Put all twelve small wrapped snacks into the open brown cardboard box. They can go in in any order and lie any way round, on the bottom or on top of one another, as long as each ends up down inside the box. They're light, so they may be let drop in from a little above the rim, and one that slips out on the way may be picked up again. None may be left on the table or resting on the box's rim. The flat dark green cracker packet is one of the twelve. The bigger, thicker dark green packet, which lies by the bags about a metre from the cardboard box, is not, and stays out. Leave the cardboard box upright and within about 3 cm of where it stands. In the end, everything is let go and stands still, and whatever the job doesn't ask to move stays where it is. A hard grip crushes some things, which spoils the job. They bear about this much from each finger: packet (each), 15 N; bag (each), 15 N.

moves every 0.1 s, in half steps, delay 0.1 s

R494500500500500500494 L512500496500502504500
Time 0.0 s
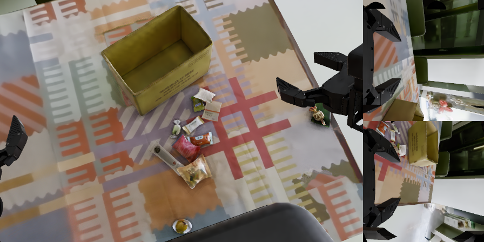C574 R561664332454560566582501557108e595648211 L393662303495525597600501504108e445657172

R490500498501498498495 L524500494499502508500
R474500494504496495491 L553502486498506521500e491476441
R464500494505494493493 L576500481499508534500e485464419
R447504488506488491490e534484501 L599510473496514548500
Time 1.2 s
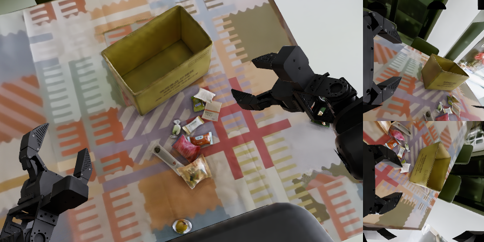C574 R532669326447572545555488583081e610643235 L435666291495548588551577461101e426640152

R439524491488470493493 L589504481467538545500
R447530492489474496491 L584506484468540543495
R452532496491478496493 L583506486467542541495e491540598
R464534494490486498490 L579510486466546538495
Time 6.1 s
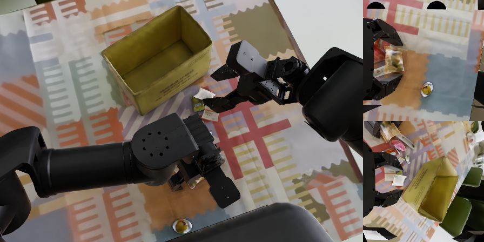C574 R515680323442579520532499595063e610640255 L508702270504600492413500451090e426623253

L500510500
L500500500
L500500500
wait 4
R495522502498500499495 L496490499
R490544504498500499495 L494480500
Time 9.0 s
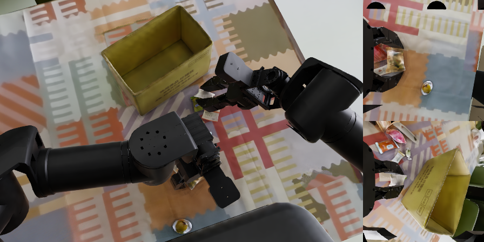C574 R512694324442579520532500595034e607642254 L508700270504600492413500451073e426622253

R500500500500500500495 L500492500
R500500500500500500495 L500484500
R500500500500500500495 L500474500
R500500500500500500495 L499468502
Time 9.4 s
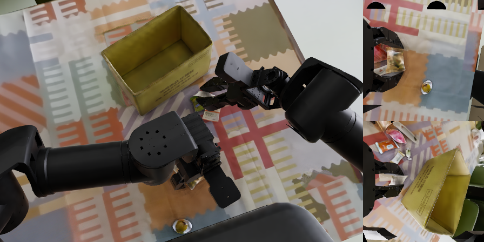C574 R512694324442579520532500595028e607642254 L508699270504600492413500451073e425622253

R500500500500500500495 L499468502
R500500500500500500495 L499470502
R500500500500500500495 L500478500
R500500500500500500495 L500484500e496480509
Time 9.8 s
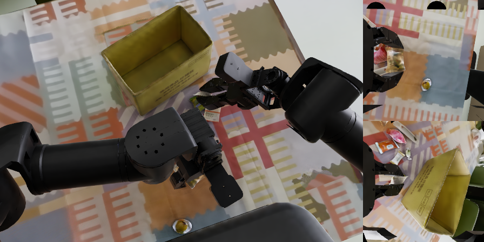C574 R512694324442579520532500595023e607642254 L508694270504600492413500451073e425620254

R500500500500500500495 L498492499e497484507
R500500500500500500495 L499496502
R498500499500500500495
R498498499500500500508
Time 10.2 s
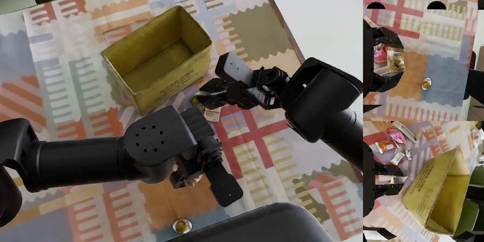C574 R512694324442579520532500595021e607642254 L508692270504600492413500451073e424618255

R500480500
R500462500
R499454504
R499458504
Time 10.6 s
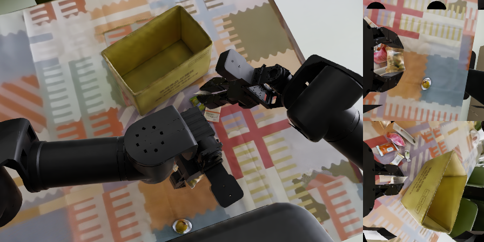C574 R512689323442579519532500595021e607642255 L508692270504600492413500451073e424618255

R499474504 Le500488506
R500488504 Le500488506
hold
hold
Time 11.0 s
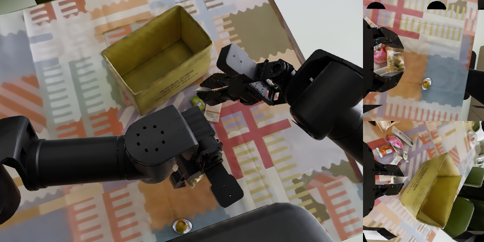C574 R511685324442579520532500595021e607641256 L508692270504600492413500451073e424616256

hold
hold
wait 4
L499486502
L499472502
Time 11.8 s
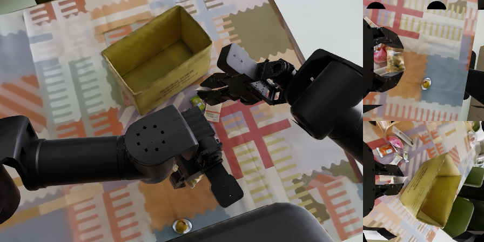C574 R512685324442579520532500595021e607641256 L508692270504600492413500451073e424616256

L491440518503494499500
L484414530503492499500
L472396560506488496500
L464392580507484494500
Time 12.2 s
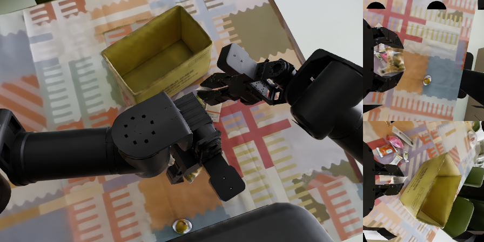C574 R512685324442579520532500595021e607641256 L506679274505600493415501448073e421610257

L451406601505480493500e465432501
L446420614505478493500e470434499
L436440629507476494500
L436454629507478494500
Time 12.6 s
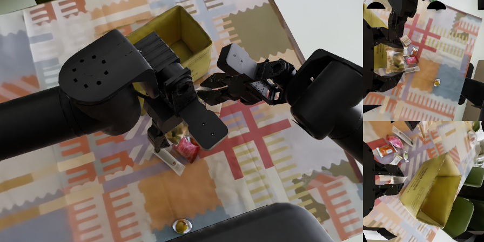C574 R512685324442579520532500595021e607641256 L497661293511599496422506437073e416599257

L431474630505478493500
L433484632503478493500
L439496616501482496500
L448500600501488496500
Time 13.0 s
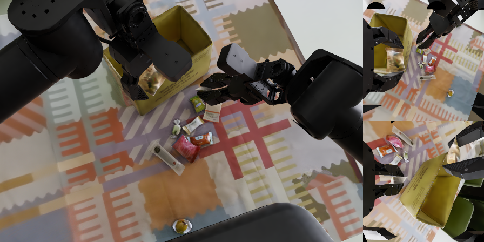C574 R512685324442579520532500595021e607641256 L484656319515599501432511427073e417596258

L465502568501492498500
L474502544501494498500
L490500520e510486506
L494500509e503488503
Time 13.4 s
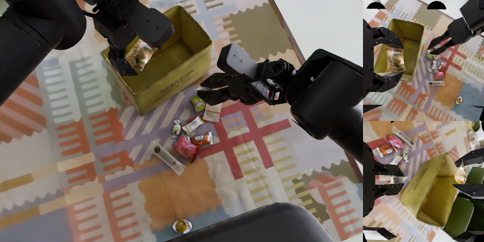C574 R512685324442579520532500595021e607641256 L478657331517598502436513425073e422595261

L495500502
hold
hold
hold
R499490502 L498500499500500500518
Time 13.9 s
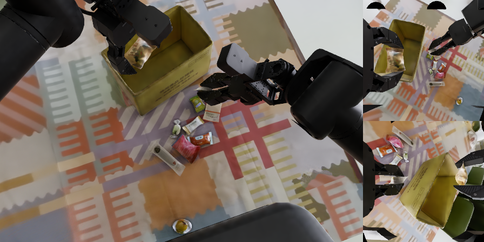C574 R512685324442579520532500595021e607641257 L477656332517598502436513424073e422594262

R497480501 L499500497499500502518
R496454505502498501500 L503500477496504500515
R496434505502496501500 L508502458493510502506
R495406513506492500500 L518506423488518502495
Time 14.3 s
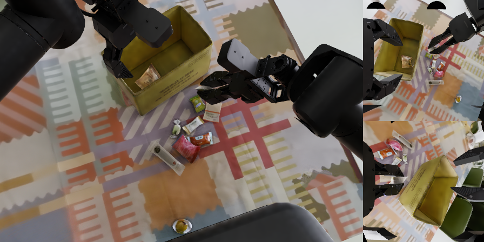C574 R511680323442579518531501595021e606640260 L478656329517599500434512426091e421594261

R492386514506490500500 L526510396482524502495
R489374522508488501500 L530518376480528501495e474498485
R486370525510486502500 L531522368478530500495e475498486
R485372528511486500500 L527528367478532502495
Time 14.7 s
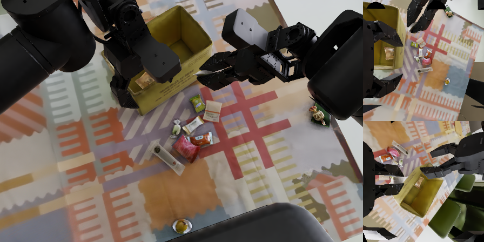C574 R509658323440579514522499598021e605632274 L483659307515598485422503437086e417595258

R489372539512488498500e513380591 L527532367478532500495
R479372548511486500500e496386580 L530540365478530496495
R468378554510486502500 L529544367476530495495
R452446563508486501500 L528550369474530494495e505524498
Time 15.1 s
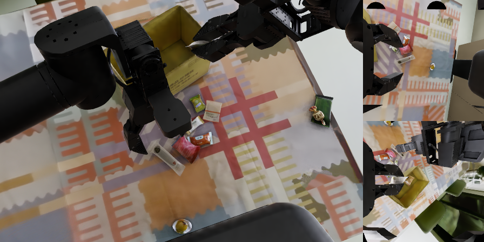C574 R505634329438578511511494599021e606612290 L489665281511594468410496456080e414599256

R438502576508486501500 L528552369475530492495e511526500
R449568557503488497500 L524560374476530490495
R459592544504490500500 L528566375474530490495
R473594526501492498500 L524566396478524491495
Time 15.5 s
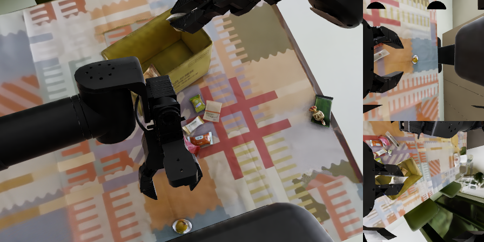C574 R494636343436576510501488599021e602605296 L495677255508586450403496477074e417606256

R480584518499494497500 L520560417482518491495
R484554513 L510544448488512493495
R491538505 L507532466491508496495
R497516503 L505516487496502499495e511502504
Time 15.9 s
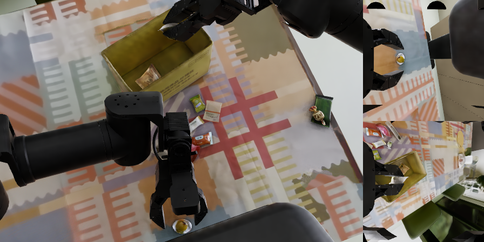C574 R490649346436577508497487599021e600609295 L498687240506580440400500490068e421615255

R497508501 L502506494498500499495e504494506
hold
hold
hold
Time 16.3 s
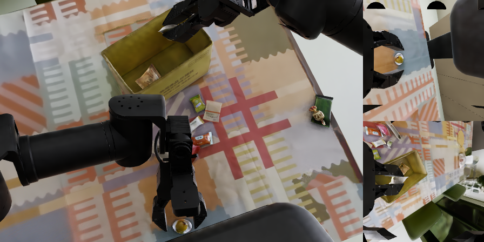C574 R490651346436577508497488599021e600610295 L498689239506579439400500491063e422616255

hold
R500502500500498500539 L503512497500500500495
R500500500500498500539 L505526493500500500495
R509498495498502499530 L505534487500500500495
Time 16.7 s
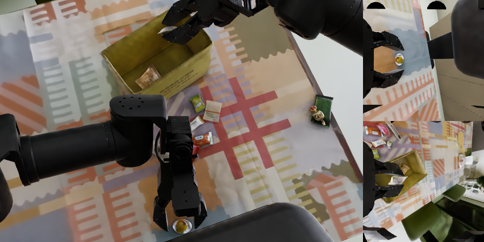C574 R489651346436577507497488599038e600610295 L499690239506579439400500491061e423616255

R515494489498504499512 L503536486500500500495
R523492475499504497509 L500526489500500500495
R532494463497504497507 L501516492497500501495
R543498452497506497510 L501508496498500499495
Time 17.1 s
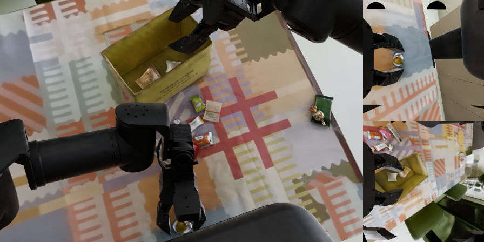C574 R493650343437578508500489599061e602610293 L499696237506579439400500491055e424619254

R552504445496508494507 L501504498500500500495
R557518437494508493510 L498502499500500500495
R557528437495510496507 L498500499500500500495
R556548440494510493505 L498500499500500500495
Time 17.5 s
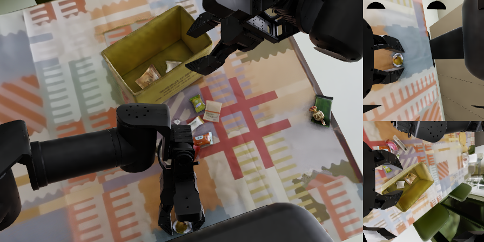C574 R503652332441580510506492600071e611610288 L499697237506579439400500491049e425620254

R553560441492510493500 L500500500500500500495
R547570447492510493500 L500500500500500500495
R540578453494510493500 L500500500500500500495
R531584459493510495500 L500500500500500500495
